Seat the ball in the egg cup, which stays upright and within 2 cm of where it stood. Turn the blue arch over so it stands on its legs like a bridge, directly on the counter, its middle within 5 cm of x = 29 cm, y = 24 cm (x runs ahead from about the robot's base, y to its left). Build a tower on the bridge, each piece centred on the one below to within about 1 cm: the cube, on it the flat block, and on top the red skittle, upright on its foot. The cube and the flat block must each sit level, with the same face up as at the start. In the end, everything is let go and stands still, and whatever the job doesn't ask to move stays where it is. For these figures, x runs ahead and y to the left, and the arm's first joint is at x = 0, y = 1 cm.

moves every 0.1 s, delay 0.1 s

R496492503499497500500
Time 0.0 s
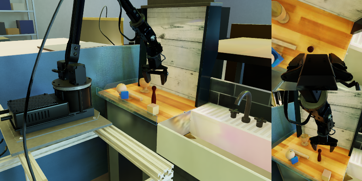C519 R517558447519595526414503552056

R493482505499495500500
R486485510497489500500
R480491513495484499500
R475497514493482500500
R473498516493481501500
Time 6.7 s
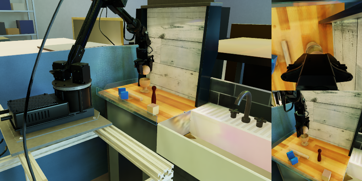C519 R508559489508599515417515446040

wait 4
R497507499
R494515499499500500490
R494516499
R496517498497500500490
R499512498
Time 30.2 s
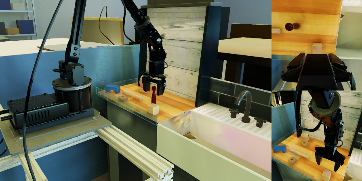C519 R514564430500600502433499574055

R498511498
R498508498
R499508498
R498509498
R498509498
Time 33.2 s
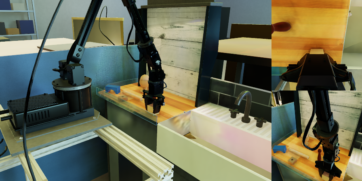C519 R513579429499600500435500576029

R491473512500497500490
R487470526501493498490
R481479533501490498490
R480488534501489498490
R480493530500490499490
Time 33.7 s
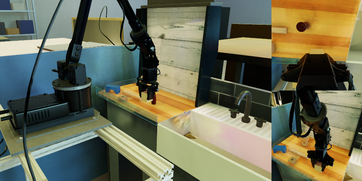C519 R506569438499600500429499570029

R479494530500490499490
R477496530499490500490
R478498528498491500490
R478497529499491500490
R477497529499491500490
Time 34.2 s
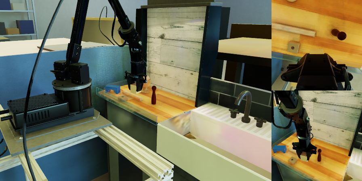C519 R496566453500600500420500560029

R478496530500491500490
R477497529499491500490
R477496529499491500490
R477496528499491500490
R477497529500491500490
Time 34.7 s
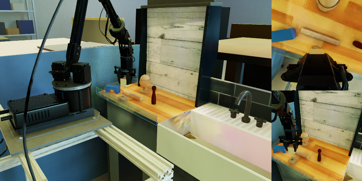C519 R486564468500600500413500549029

R478497529500491500490
R479497526499492499490
R486498516499495499490
R489501514499496500490
R490502513499496500490
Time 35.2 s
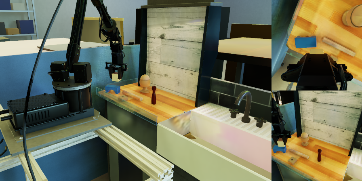C519 R478563479500600500408500539029

R490502513500496499490
R490501511499496499490
R492501508499497500490
R495501506
R497504503
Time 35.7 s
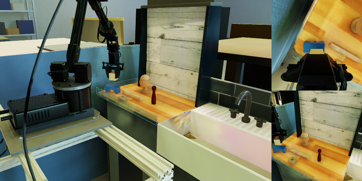C519 R474564484500600500406500535029

R497506502
R498507500499499500490
R498508501
R499505501
R499502501
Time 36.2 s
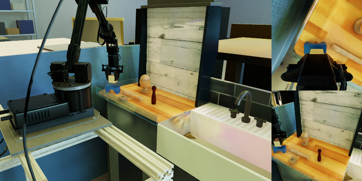C519 R474567484500600498406500534029

hold
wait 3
R499507501501499499490
R500514501502499499490
R499515497
R499509497
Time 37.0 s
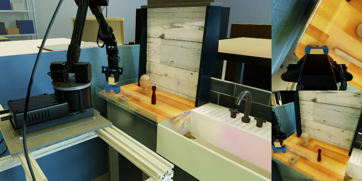C519 R473570486501600502406500534029

R500505497499500500518
R500502498500500500518
R500501498500500500515
R500501498
hold
